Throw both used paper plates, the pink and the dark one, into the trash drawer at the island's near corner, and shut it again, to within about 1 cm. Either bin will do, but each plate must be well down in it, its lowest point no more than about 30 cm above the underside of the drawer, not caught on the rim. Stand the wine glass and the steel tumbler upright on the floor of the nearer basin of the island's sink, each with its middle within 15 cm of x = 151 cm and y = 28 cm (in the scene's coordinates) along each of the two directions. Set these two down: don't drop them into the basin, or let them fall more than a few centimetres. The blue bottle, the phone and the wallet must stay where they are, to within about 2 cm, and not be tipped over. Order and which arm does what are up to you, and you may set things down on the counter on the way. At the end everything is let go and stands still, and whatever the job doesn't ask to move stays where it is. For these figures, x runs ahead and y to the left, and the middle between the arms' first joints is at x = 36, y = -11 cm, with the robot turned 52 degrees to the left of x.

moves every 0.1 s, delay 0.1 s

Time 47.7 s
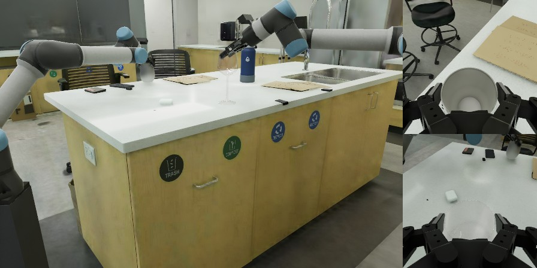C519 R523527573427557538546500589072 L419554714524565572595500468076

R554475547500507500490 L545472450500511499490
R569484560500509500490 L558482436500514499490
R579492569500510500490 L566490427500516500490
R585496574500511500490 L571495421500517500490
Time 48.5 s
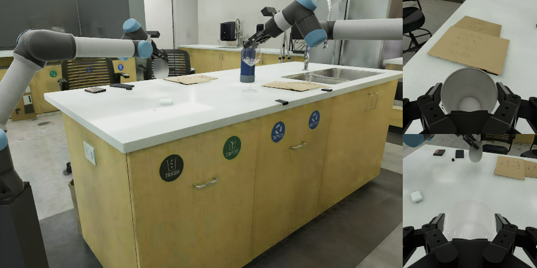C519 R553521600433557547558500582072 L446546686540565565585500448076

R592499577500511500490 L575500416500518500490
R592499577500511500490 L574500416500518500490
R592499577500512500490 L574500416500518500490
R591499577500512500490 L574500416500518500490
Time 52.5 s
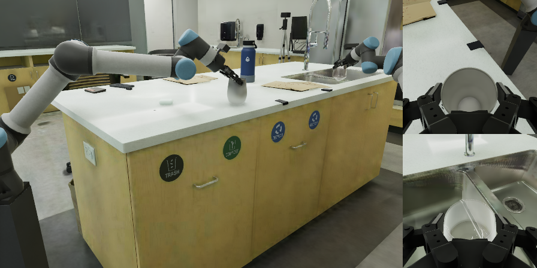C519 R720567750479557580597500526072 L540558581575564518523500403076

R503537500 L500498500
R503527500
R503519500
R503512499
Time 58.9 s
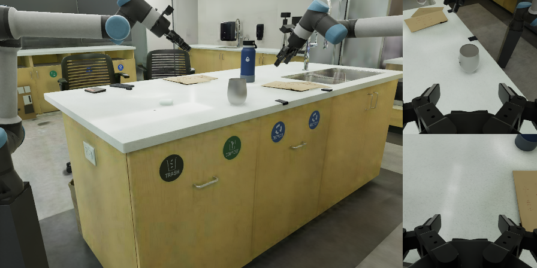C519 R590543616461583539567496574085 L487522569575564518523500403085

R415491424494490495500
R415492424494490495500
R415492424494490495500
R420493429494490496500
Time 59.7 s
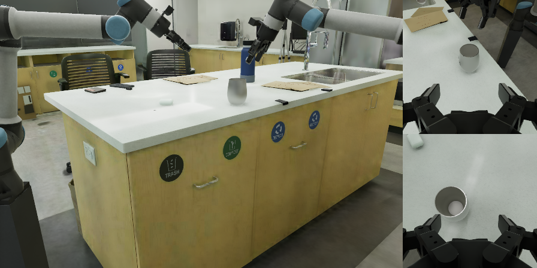C519 R552536582461589525554499584085 L487522569575564518523500403085

R480504483498498498500
R488505491
R494506496
R496507499
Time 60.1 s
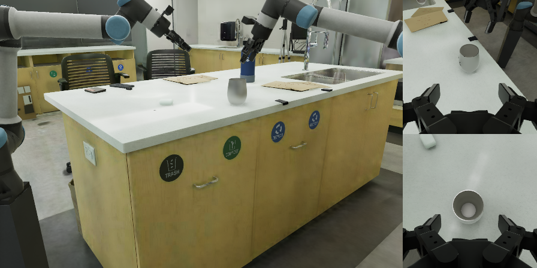C519 R546535576462590523552500586085 L487522569575564518523500403085

R497507500
R498506501
R499505501
R500503501
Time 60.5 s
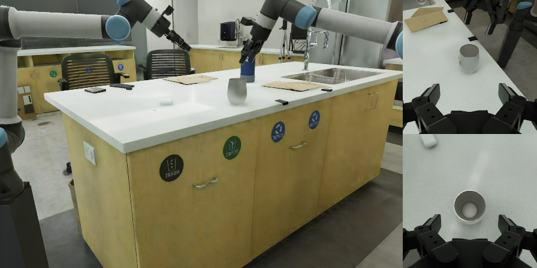C519 R545536576462590523552500586085 L487522569575564518523500403085

hold
hold
hold
R497511502
R493522504
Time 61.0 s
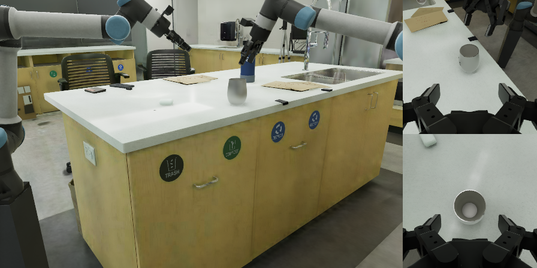C519 R545537576463590522552500586085 L487522569575564518523500403085

R490532506
R487540507
R486541508
R486540508
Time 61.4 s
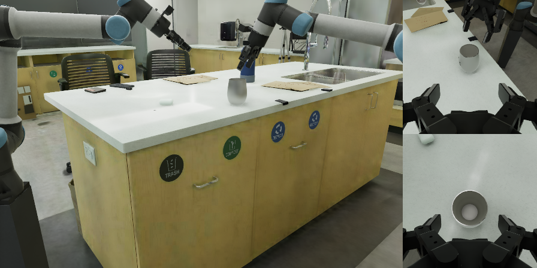C519 R543543577463590522552500586085 L487522569575564518523500403085

R486538508
R486536508
R486533508
R487531507
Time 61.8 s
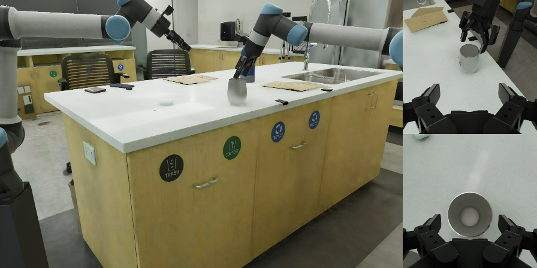C519 R539553579463590523552500586085 L487522569575564518523500403085

R490523505
R494515503
R496509502
R498505500
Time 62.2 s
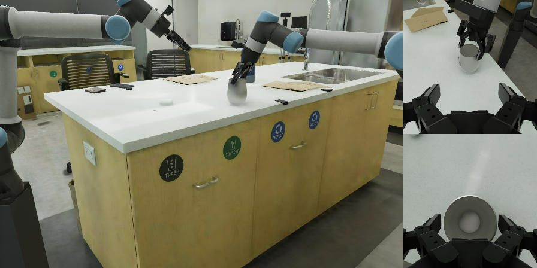C519 R537558581463590523552500586085 L487522569575564518523500403085

R499503500
hold
R500501500500500500490
R500500499500500500490
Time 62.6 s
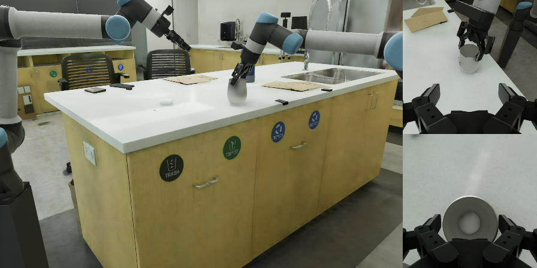C519 R537559581463590523552500586085 L487522569575564518523500403085

R500499499500500500481
R500499500500500500481
R500498500500500500460
R500499500500500500460
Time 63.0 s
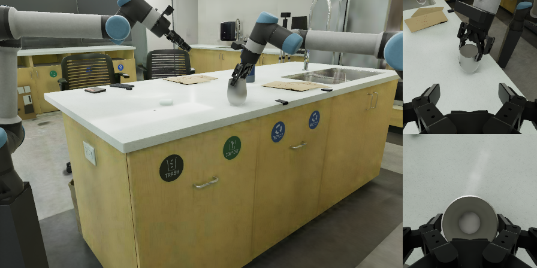C519 R537559581463590523552500586077 L487522569575564518523500403085

R500499500500500500460
R500499500500500500460
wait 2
R500488500
R500477500
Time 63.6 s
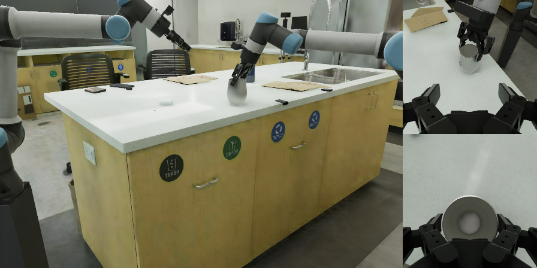C519 R537559581463590523552500586077 L487522569575564518523500403085

R509467508
R518460515500501500490
R536468532500503500490
R553475547500505501490
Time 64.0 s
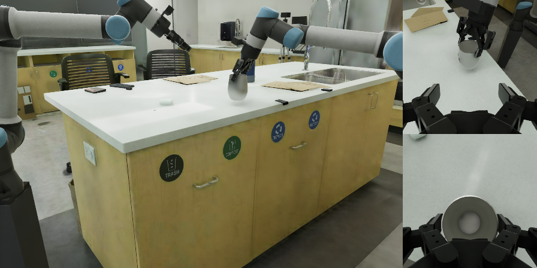C519 R538554582463590522552500586077 L487522569575564518523500403085

R568483560501507501490
R578489568501508501490
R584493573501508501490
R588495575501508501490
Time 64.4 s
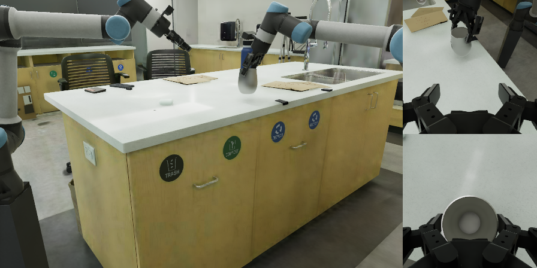C519 R552550595465590524556500583077 L487522569575564518523500403085

R589496576500508501490
R590496576500508501490
R590496576500508501490
R590496576501509501490
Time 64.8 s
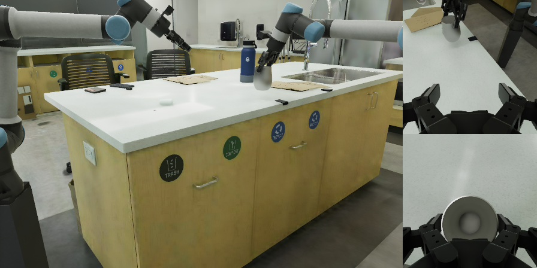C519 R572550613466590526561500579077 L487522569575564518523500403085

R590497576501509501490
R590497576501509501490
R591497576501509501490
R591497576501508501490
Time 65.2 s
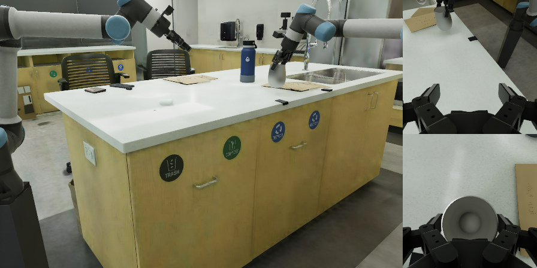C519 R593550631468590529567500574077 L487522569575564518523500403085

R591497576501508500490
R591497576501508500490
R590497576501508500490
R590497576501509501490
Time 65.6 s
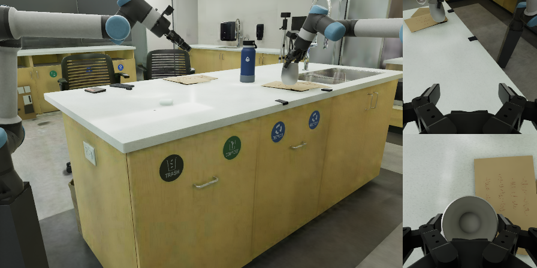C519 R614551650470590531572500569077 L487522569575564518523500403085

R590498576501509501490
R590499577500509501490
R590499577500509500490
R590499577500508500490
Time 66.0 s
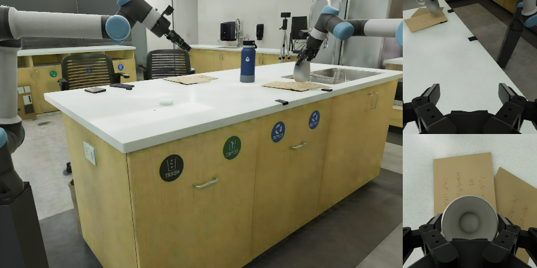C519 R635551668472590533577500564077 L487522569575564518523500403085

R591500577500508500490
R591500577501508500490
R591500577501508500490
R591500577501509500490
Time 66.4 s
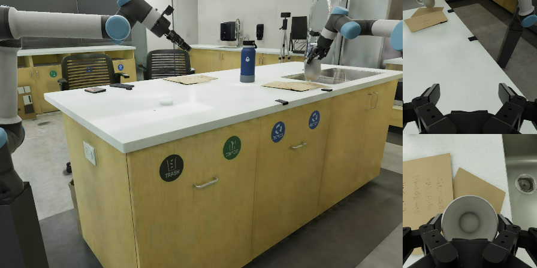C519 R656551686475590535581500559077 L487522569575564518523500403085

R590501577501509500490
R590501577500509500490
R579512573500508500490
R569523569500506500490
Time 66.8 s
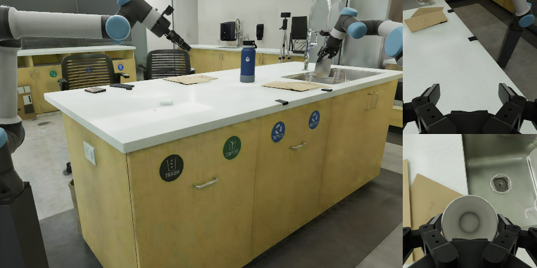C519 R677551705477590537585500552077 L487522569575564518523500403085

R547540558500505501490
R529553550501503501490
R513563542
R503569536
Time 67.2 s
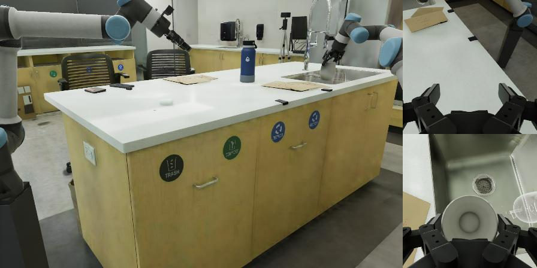C519 R689560719479590538587500549077 L487522569575564518523500403085

R497572533
R494573530
R494573524
R494572518
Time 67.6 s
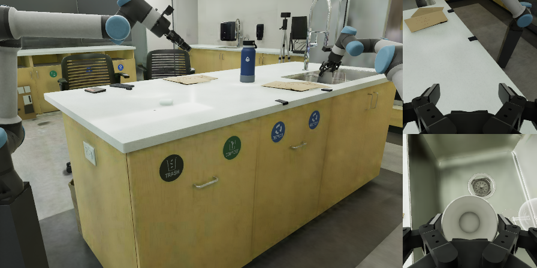C519 R689577727479590538588500548077 L487522569575564518523500403085

R496567512
R497563507
R499554503
R499547501
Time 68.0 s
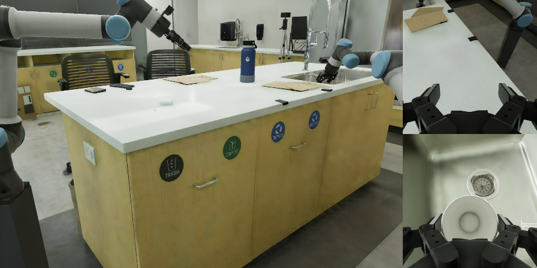C519 R688593731479590539588500548077 L487522569575564518523500403085

R500539500
R500534500
R500524500
R500516500
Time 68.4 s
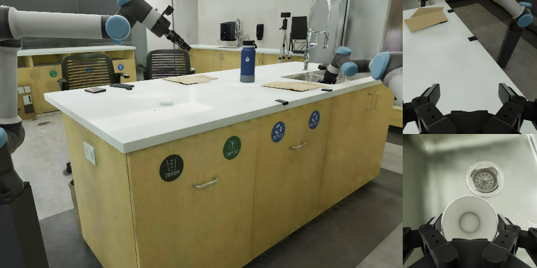C519 R688603731479590539588500548077 L487522569575564518523500403085

R500509500
R500505500
R500503500
hold
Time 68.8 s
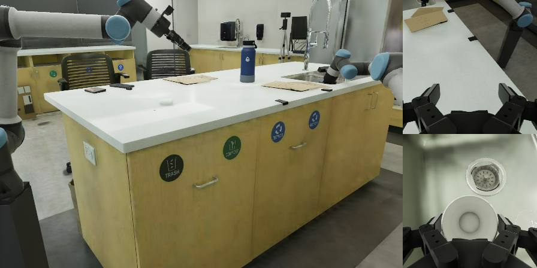C519 R688606731479590539588500548077 L487522569575564518523500403085

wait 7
R500498500
R500498500
R500498500
R500498500
R500498500
R500498500
R500498500
R500498500
R500498500
R500498500
hold
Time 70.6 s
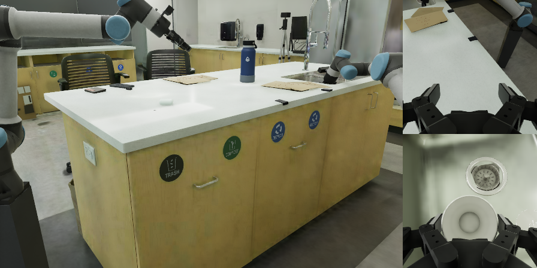C519 R688606731479590539588500548077 L487522569575564518523500403085

hold
hold
hold
hold
